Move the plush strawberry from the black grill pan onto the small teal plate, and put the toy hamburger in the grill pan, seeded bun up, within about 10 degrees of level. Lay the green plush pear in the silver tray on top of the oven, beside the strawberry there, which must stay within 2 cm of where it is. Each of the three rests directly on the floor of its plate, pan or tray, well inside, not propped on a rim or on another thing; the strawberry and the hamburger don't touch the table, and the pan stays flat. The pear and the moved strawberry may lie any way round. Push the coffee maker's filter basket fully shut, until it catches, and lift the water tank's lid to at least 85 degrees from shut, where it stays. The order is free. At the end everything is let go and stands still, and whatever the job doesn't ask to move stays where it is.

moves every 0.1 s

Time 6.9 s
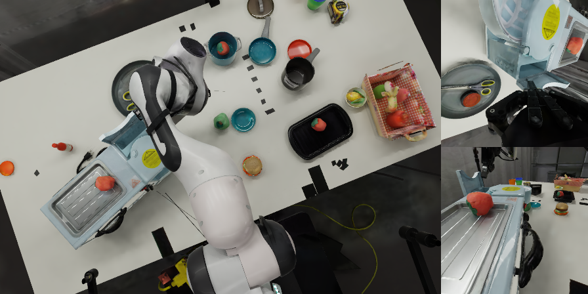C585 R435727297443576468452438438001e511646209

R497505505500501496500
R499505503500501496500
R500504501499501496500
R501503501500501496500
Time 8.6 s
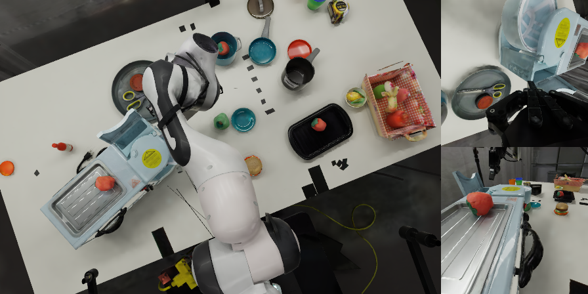C585 R448732300447578468448440439001e514647210

R576518483
R565522477
R553524472
R529526466
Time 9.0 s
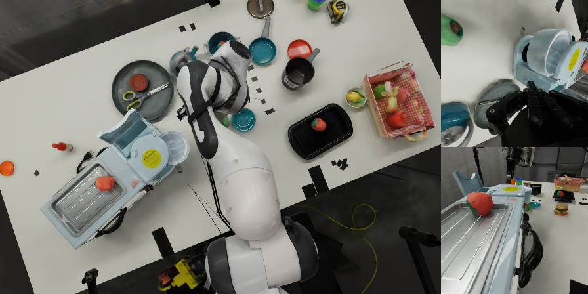C585 R467740298446577467449439440001e521644210

R510527463
R498519459
R492510457
R493500455503500502500
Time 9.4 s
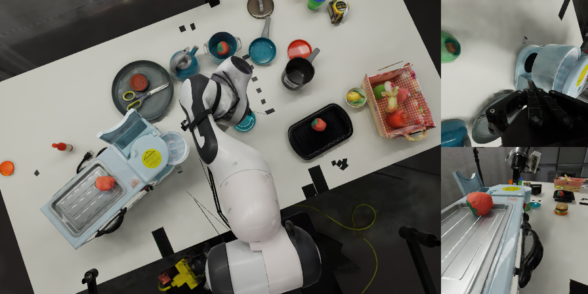C585 R468748289448578465449439439001e521640208

R495494454503501502500
R495492454503501502500
R493492454503501502500
R489493456503501502500
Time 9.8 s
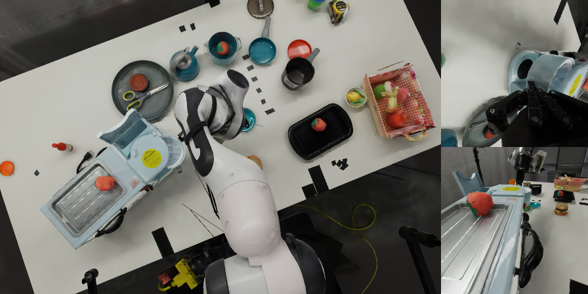C585 R466747280448578465449439439001e520634202

R486494458503501502500
R485495464503501502500
R486495470503501502500
R487495476503501502500
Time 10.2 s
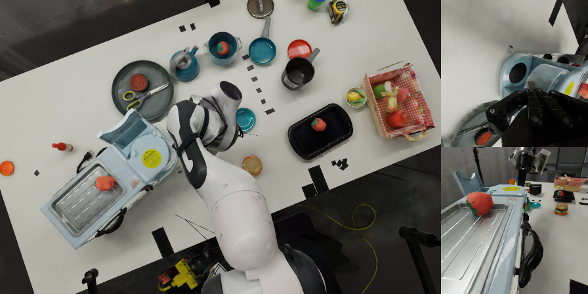C585 R461747273448578465450439439001e519629198

R488496479503502502500
R492496484503502502500
R495496486503502502500
R498496488503502502500
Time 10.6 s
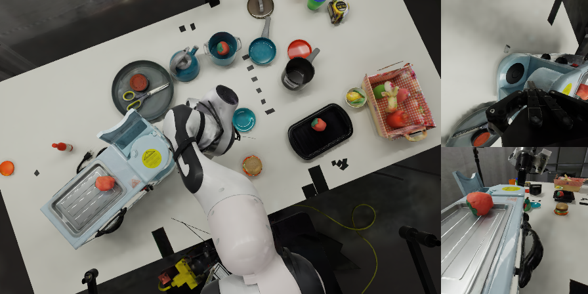C585 R459747271448578466450439439001e518628197

R498496489502502502500
R498496489502501502500
R498496489502501502500
R498496488
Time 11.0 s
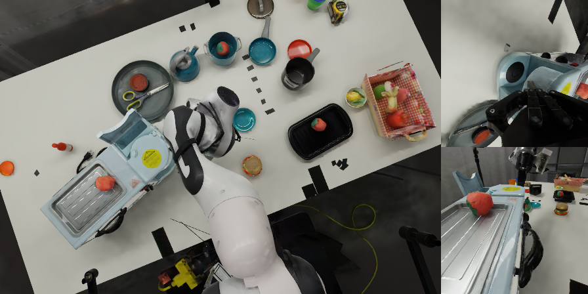C585 R459746271447578468449440438001e519627196

R498498488
R498500488
R498502490
R497503492
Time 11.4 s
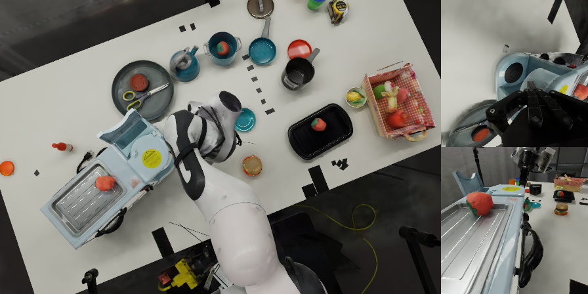C585 R460745269446578469449440438001e519625194

R496503495
R496502497
R496502498
R496502499
R496501499
R496501499
R496501499
R496501499
R496501499
R496501499
R496501499
R511493504
R526486509
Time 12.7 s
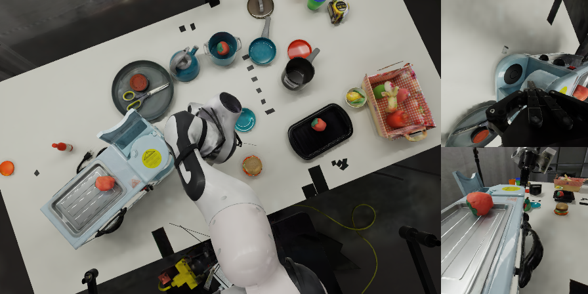C585 R460745268446578468450440438001e519625194

R548482516500500499500
R569479526502501496500
R590485533504502492540
R602490535505503489540
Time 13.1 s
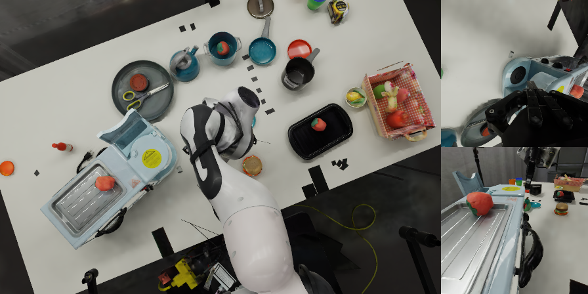C585 R474741272447579470448441438008e523623192

R606498533506503487540
R607503530506503486540
R606506527505502486540
R606508527506502485540
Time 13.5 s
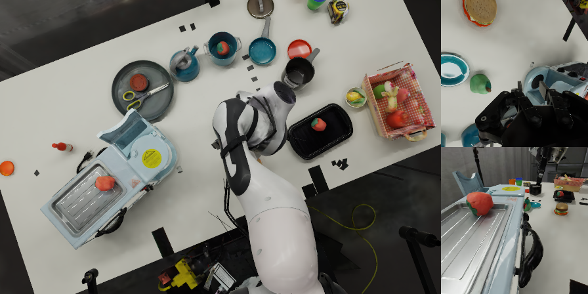C585 R501741278454586476440450437046e529622192

R607508528506503485540
R608509529507503485538
R609510529507503485529
R610512530506503484519
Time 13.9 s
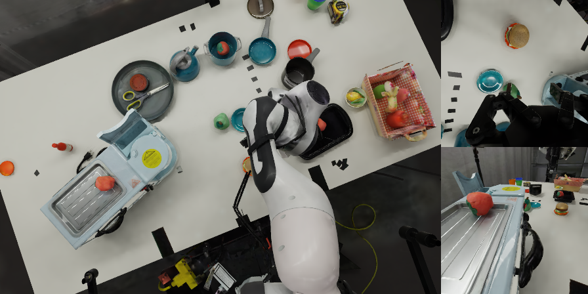C585 R528743282463591482433461437083e534622192

R610514531506503484510
R610515531506503484500
R611515531506502484500
R613515531505502484500
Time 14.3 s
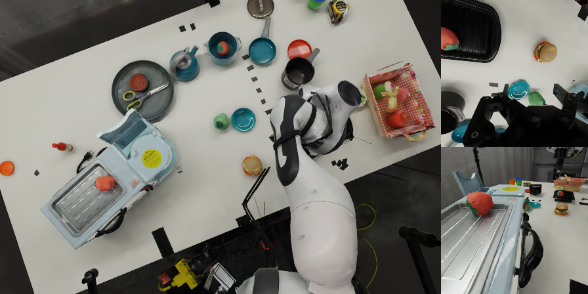C585 R554746288474596489427473437089e539625195

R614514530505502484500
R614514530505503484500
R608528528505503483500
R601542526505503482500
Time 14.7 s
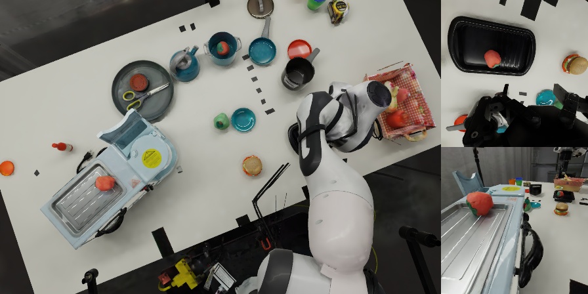C585 R581750293484599496422485439089e544631200

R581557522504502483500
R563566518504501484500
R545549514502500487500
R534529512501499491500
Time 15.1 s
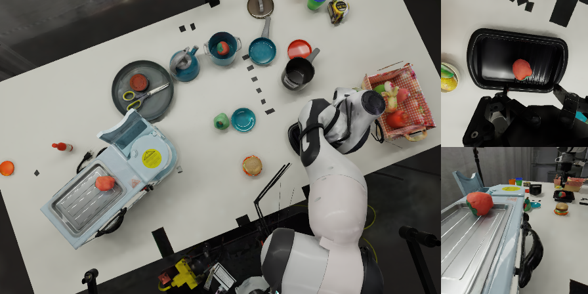C585 R593767295494600499419495441089e547639207

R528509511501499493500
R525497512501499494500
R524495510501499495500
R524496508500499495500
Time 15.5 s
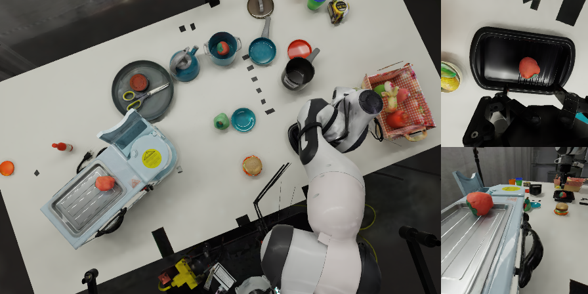C585 R594768297496600500420497440089e547641208

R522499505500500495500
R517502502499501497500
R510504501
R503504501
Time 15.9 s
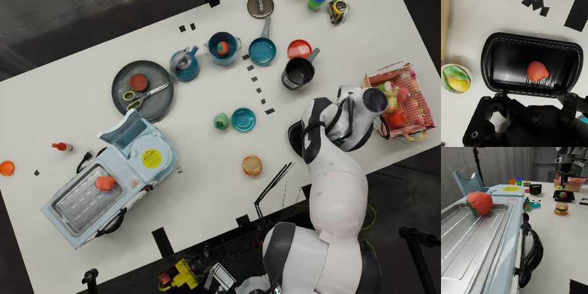C585 R600768298500600500420500440089e548643209

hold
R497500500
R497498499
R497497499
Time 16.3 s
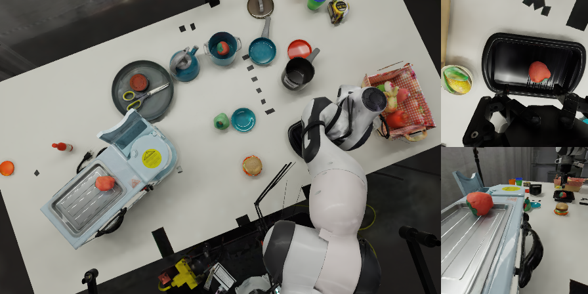C585 R600769299500600500419500441089e548644209

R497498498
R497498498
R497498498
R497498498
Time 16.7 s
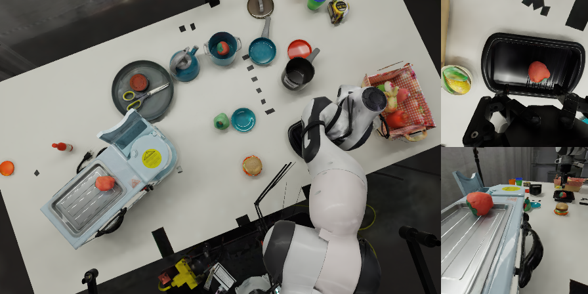C585 R600769299500600500419500441089e548644209

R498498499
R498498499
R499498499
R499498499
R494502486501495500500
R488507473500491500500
